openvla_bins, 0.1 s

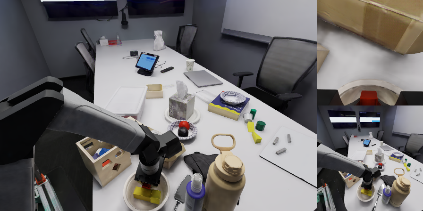R -41 280 551, -3 58 82, 96 23 -13, 26. Camera 561, -4 -85 -52

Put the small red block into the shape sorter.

124 110 120 128 137 131 66
